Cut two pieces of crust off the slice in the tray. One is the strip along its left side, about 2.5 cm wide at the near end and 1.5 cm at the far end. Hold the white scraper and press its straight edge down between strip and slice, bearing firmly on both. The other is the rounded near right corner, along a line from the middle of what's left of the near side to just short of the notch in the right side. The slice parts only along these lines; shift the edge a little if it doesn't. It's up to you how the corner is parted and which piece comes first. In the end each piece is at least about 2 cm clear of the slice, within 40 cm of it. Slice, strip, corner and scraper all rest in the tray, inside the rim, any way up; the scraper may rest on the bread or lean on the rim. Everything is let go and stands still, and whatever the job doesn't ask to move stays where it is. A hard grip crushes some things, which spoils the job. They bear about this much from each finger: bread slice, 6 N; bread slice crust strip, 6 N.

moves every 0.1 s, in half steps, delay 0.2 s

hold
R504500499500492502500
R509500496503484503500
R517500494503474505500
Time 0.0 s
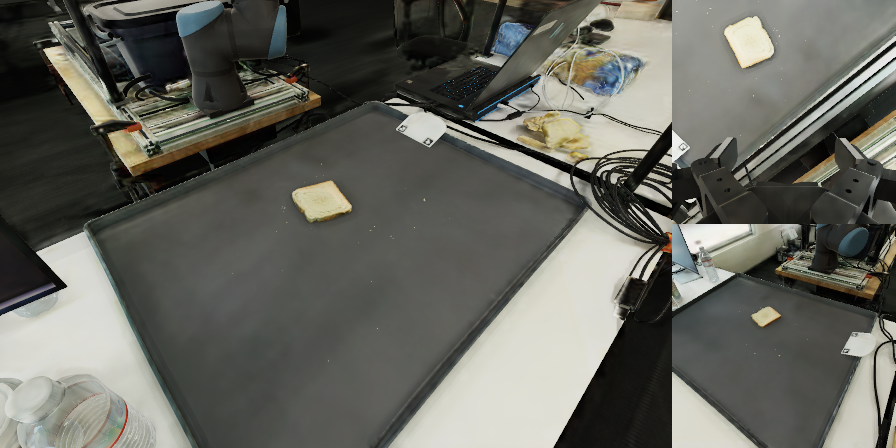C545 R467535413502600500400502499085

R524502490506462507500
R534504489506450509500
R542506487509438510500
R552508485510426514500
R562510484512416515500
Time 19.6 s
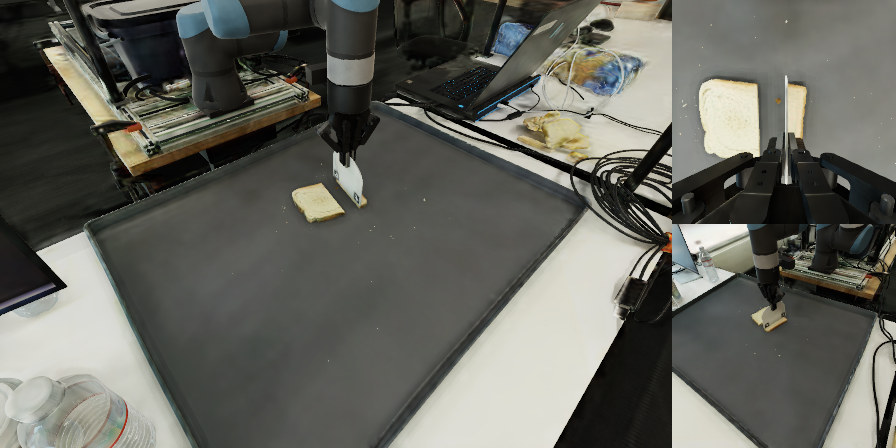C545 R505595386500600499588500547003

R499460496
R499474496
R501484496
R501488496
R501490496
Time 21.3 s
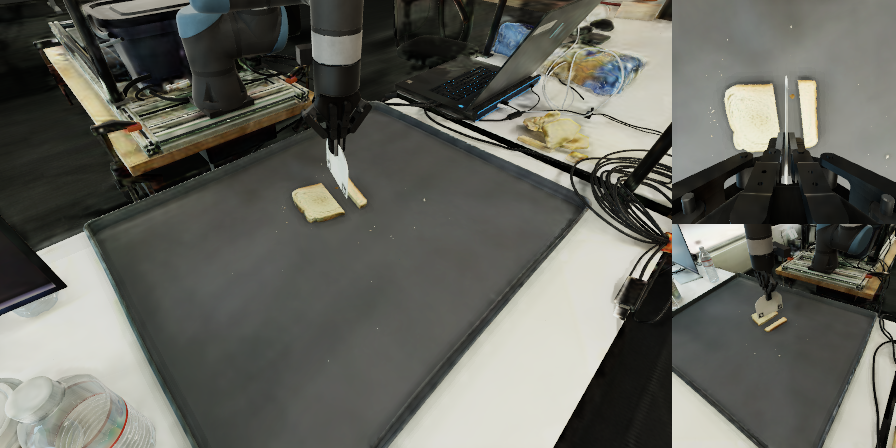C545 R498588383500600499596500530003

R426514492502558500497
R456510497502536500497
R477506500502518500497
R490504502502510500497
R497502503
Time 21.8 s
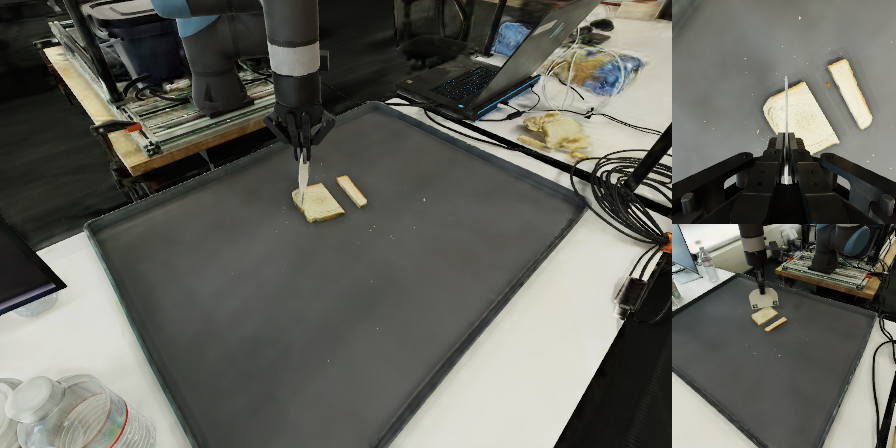C545 R484590380500600499600500492003

R499502504
R499502504
R499502504
hold
hold
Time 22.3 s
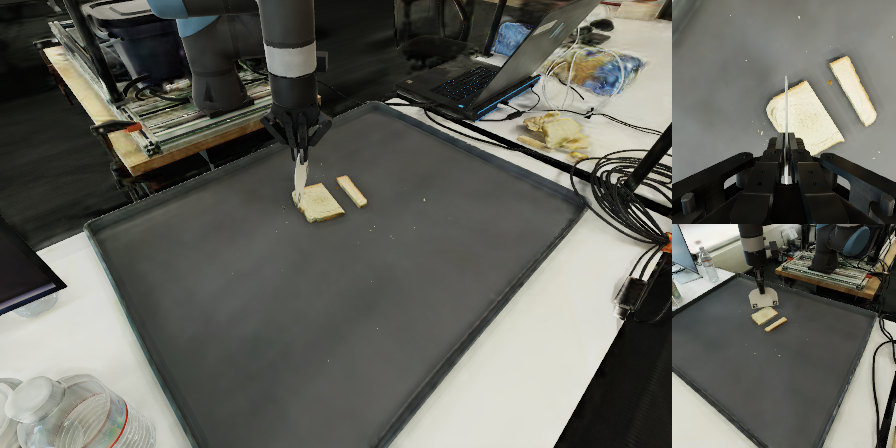C545 R483591380500600500599500488003

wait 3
R501506498
R501514498
R501520498
R501524498
R500522500
R500522500
R500522500
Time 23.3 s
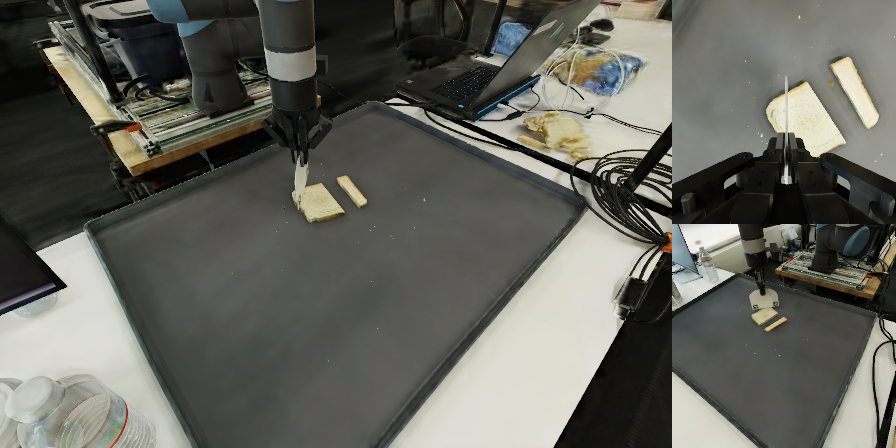C545 R483592381500600500599500488003

R500518500
R500518500
R500518502
R500516502
R499514504
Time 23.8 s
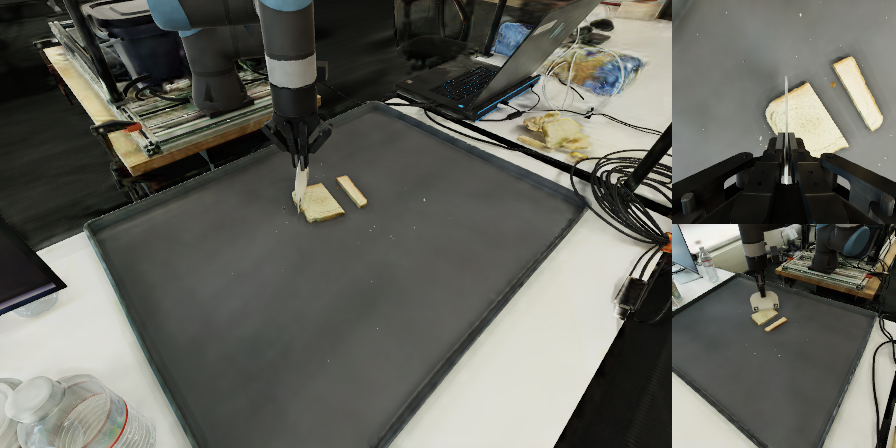C545 R483595381500600500599500488003

R499514504
R499514504
R499514504
R499514504
R499514504
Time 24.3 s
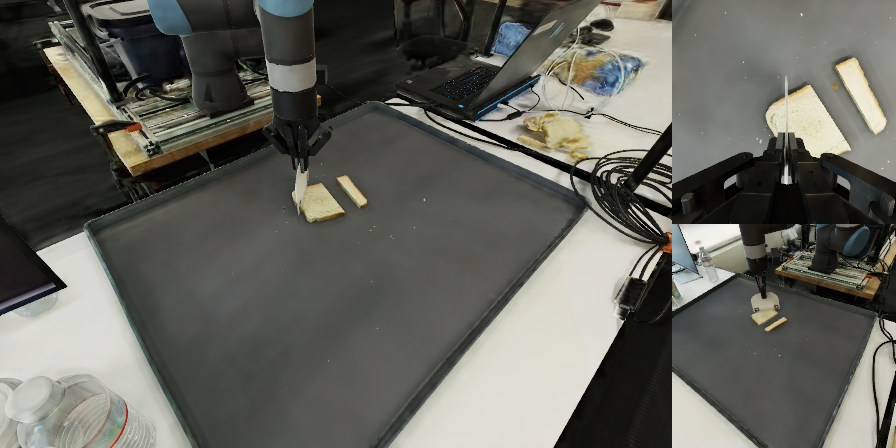C545 R482596381500600500599500488003

R499512502
R499512502
R499512502
R499512502
R500512502
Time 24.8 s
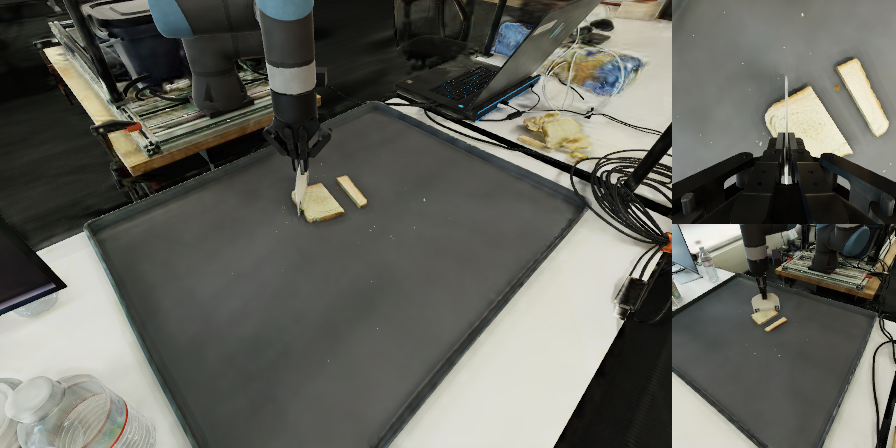C545 R482598382501600500599499488003

R500514502
R500512502
R500500500
hold
hold
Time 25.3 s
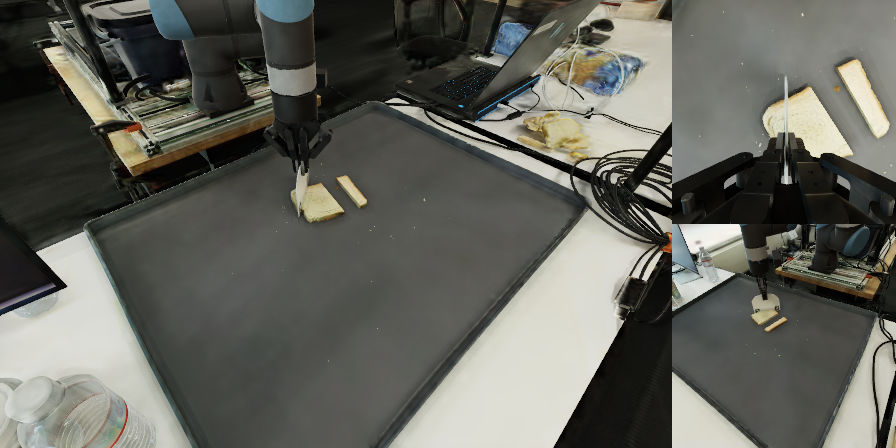C545 R482598382501600500599499488003

hold
hold
hold
hold
R496500499
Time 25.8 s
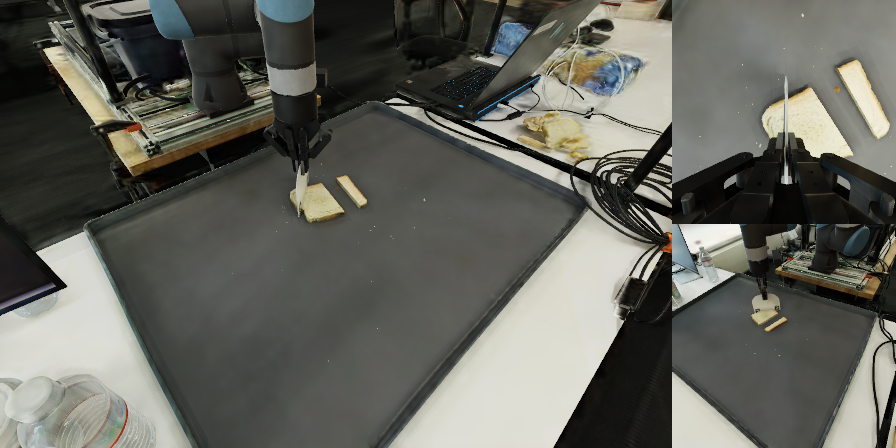C545 R482598382500600500599500488003

R492498500
R480498501
R470498504
R462498504
R456498505
R462498506
R464498505
R466500505
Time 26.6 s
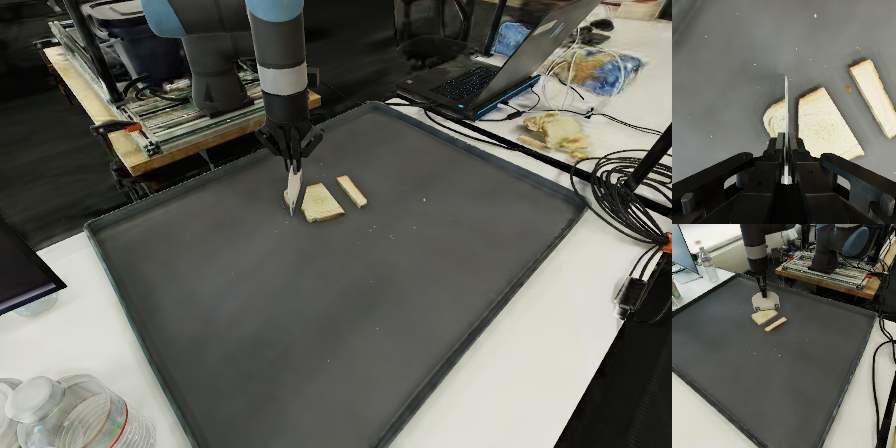C545 R478598382500600500599500488003

R474494503
R482488501
R490466501
R496446501
R502436500
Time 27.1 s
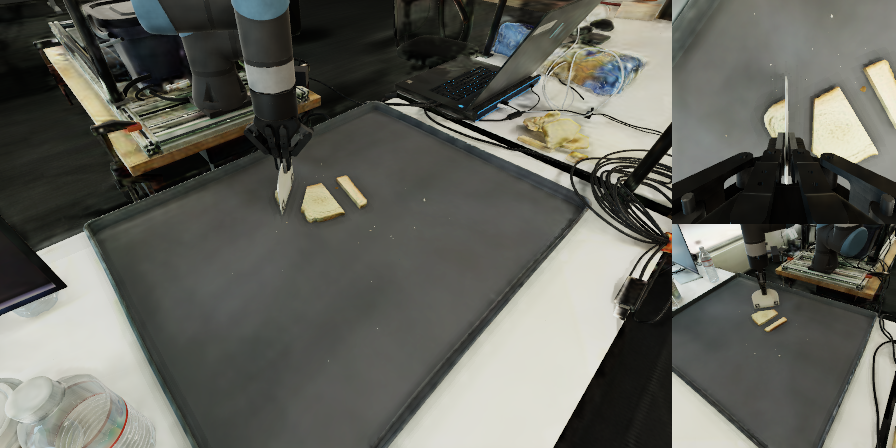C545 R474597383500600500599500488003

R504432499
R504448499
R504464499
R504478499
R503488497
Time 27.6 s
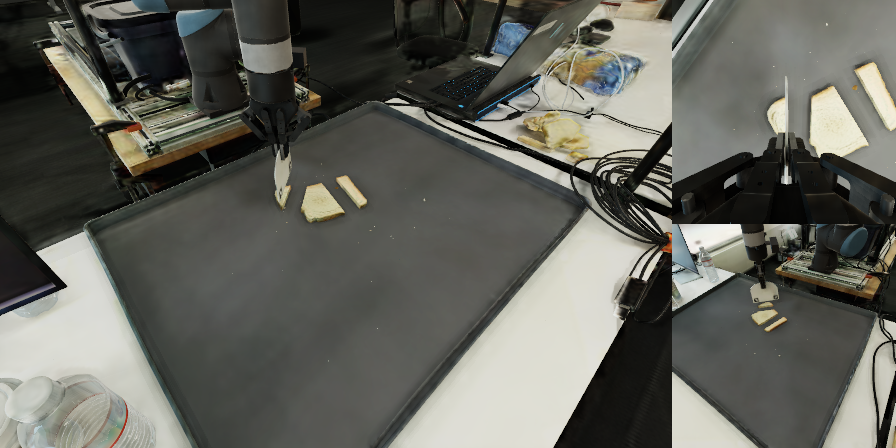C545 R473589383500600501599500488003

R501492498
R501496498
hold
hold
hold
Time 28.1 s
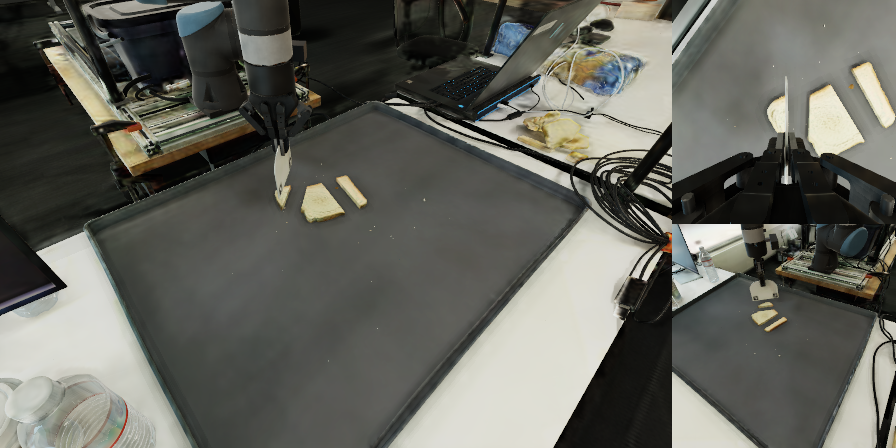C545 R474587383500600500599500488003

hold
R492502494499496513497
R485502489501492527497
R475506484503490536497
R468510479503490545497
R466510482505490542497
R464514480505492542497
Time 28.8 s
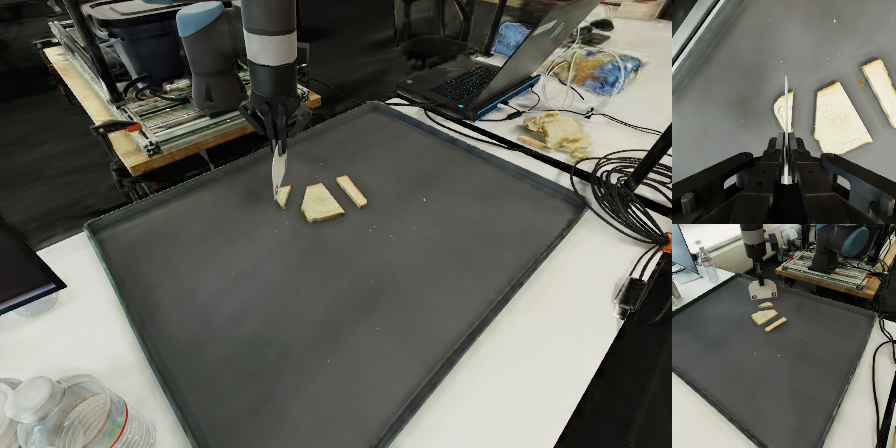C545 R472587382492600500599508491003

R462518481504492540497
R460522481504492540497
R467520486503494534497
R467522486502494532497
R468526488502494532497
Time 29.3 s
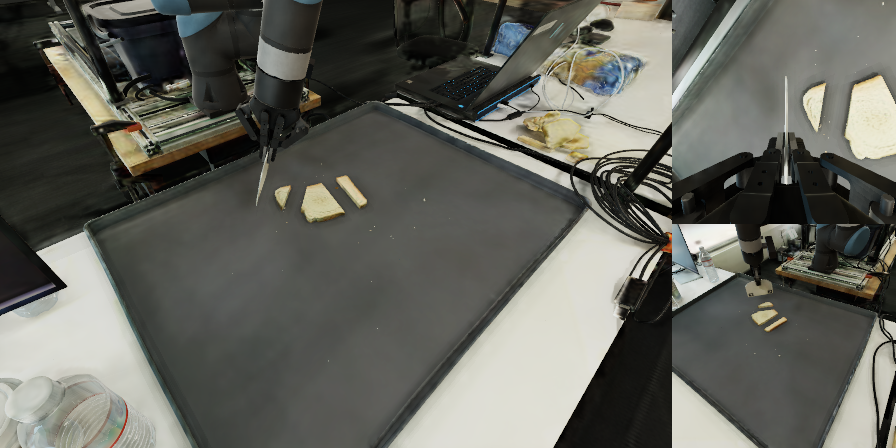C545 R467589378470596500595530495003

R465528486503492534497
R466528488502492532497
R466530488502492532497
R466532488502492532497
R464534487501492535497
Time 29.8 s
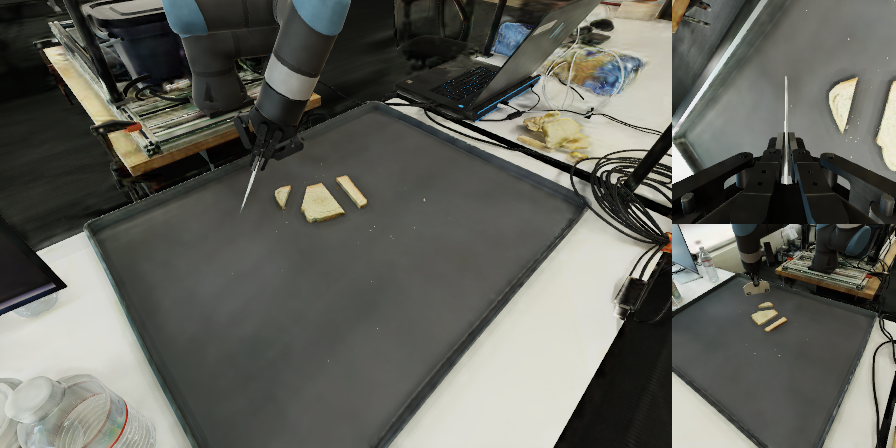C545 R462592376454589499589545499003

R466532488500494533497
R466534488501494535497
R468534490501494535497
R468536490499492537497
R471534491500492533497
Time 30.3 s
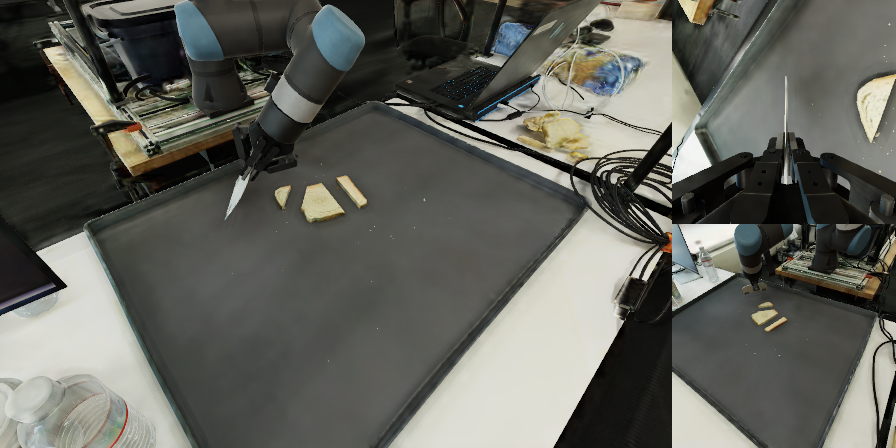C545 R457596374440580497580560502003

R471536491498492533497
R471538491499492535497
R475534492498494532497
R480532495499494527497
R485528498500496523497
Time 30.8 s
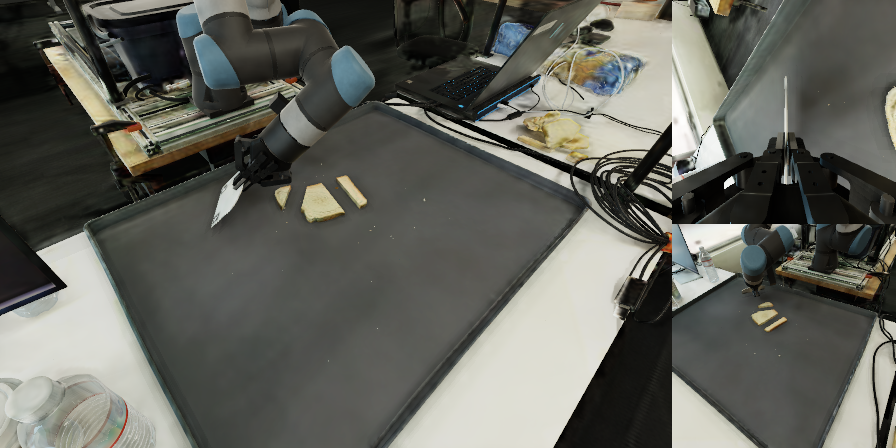C545 R452601372427568494568574504003

R489524499502498514497
R492518502501498510497
R496514501501500506532
R497510503501500504532
R499508502502500501532
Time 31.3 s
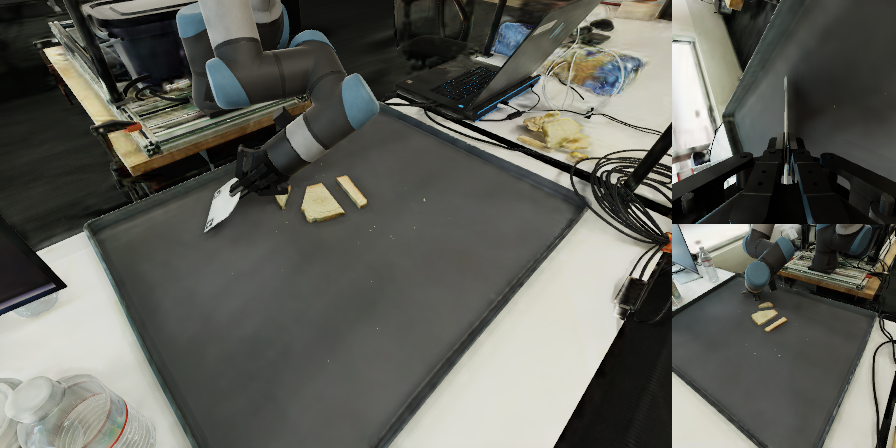C545 R450604372420560492560580505003

R499506502502500501532
R499506502502500501522
R499504502502500501506
hold
hold
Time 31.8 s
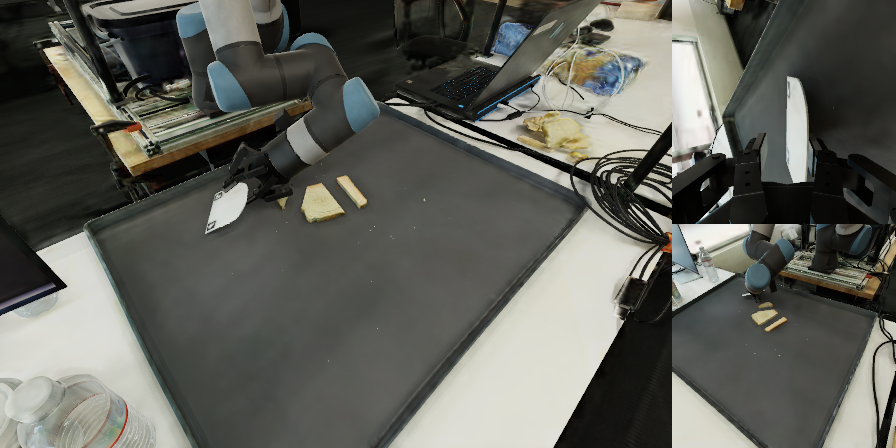C545 R450605372420559492559581505035

hold
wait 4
R513500501
R525500502
R535496501
R542494504
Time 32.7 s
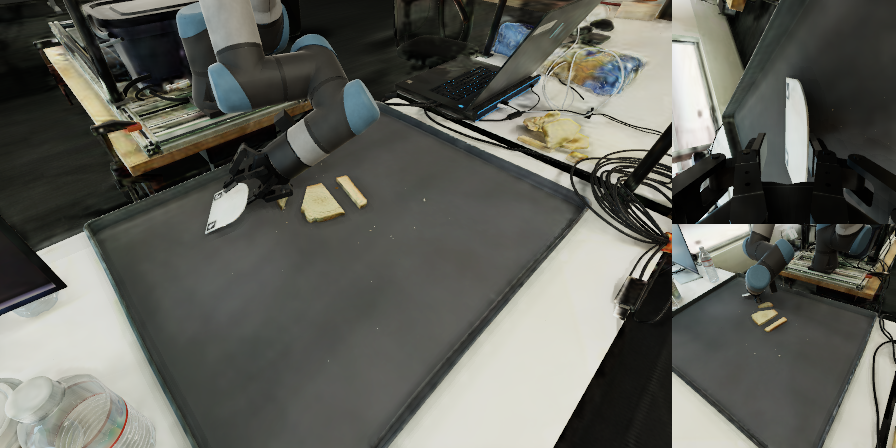C545 R450605372419559493558581506035

R542494504
R549474506
R555456506
R560422507500500498540
R564392506500500498540
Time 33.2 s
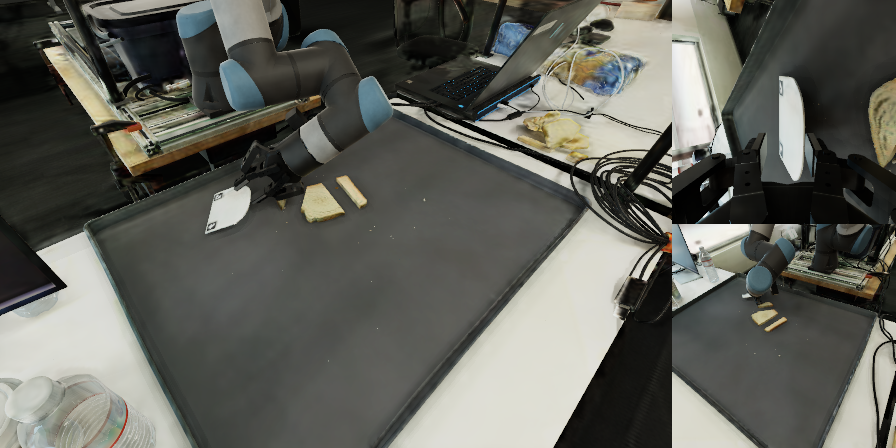C545 R456604372419558492558581505035

R559362505500500498540
R553342505500500498540
R543352506500500498538
R532368504500500500523
R522406505500500500510
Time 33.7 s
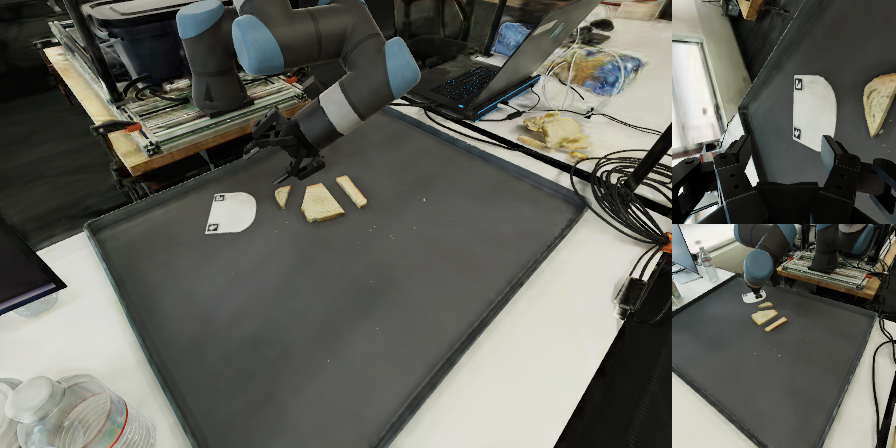C545 R465588373419559492558581506069

R513440503500500500510
R507466502
R502482501
R502490501
R500494502
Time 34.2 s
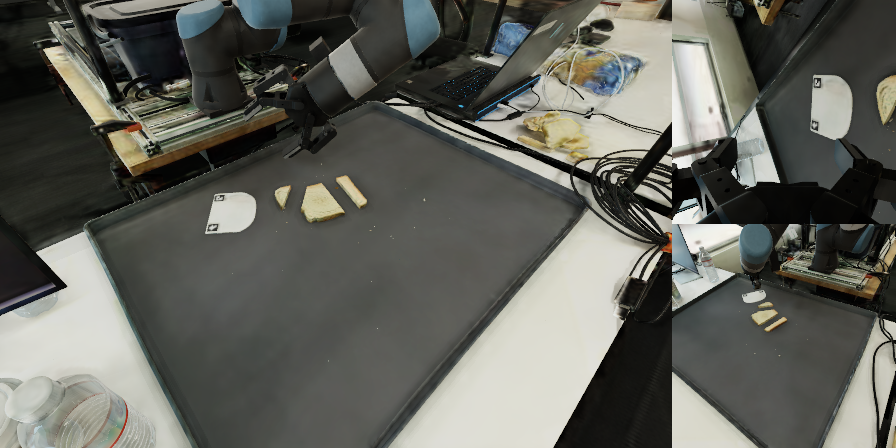C545 R468575373419558492558581506085

R500496502
hold
hold
hold
hold
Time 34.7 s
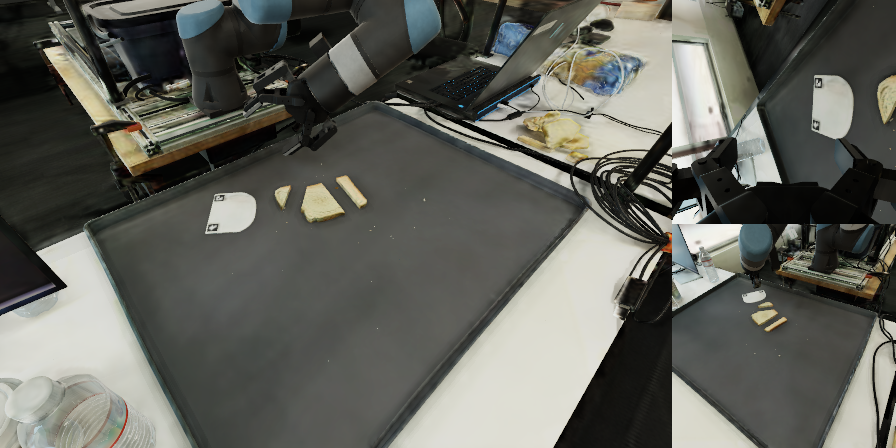C545 R468574374419559492558581506085

hold
hold
hold
hold
hold
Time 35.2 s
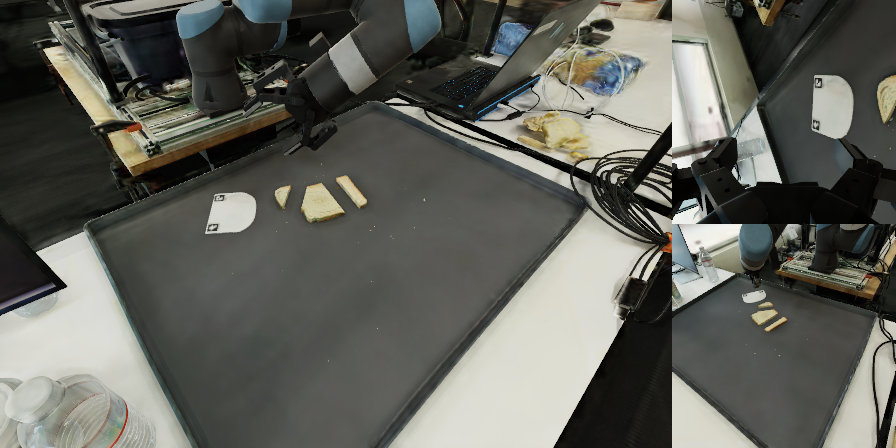C545 R468574374420559492559581506085

hold
hold
hold
hold
hold
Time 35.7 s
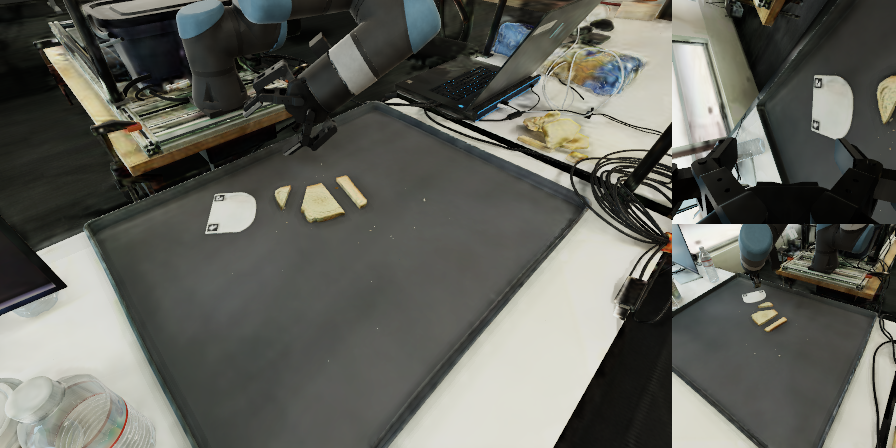C545 R468574374420559492559581506085

hold
hold
hold
hold
hold
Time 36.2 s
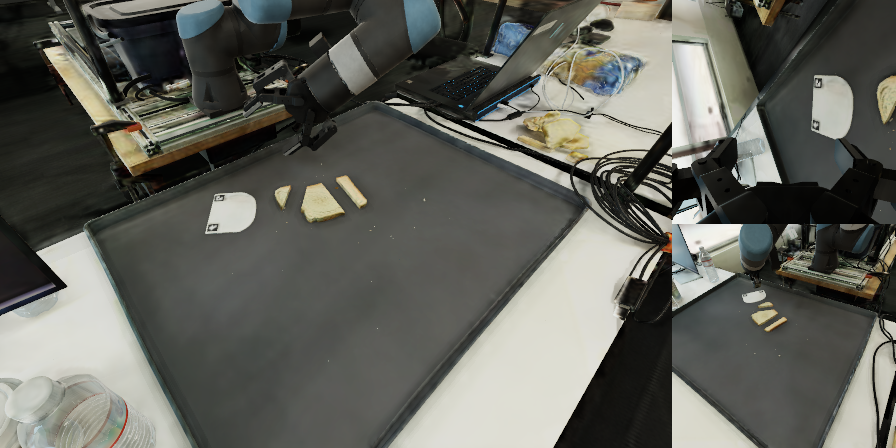C545 R468574374420559492559581506085

done
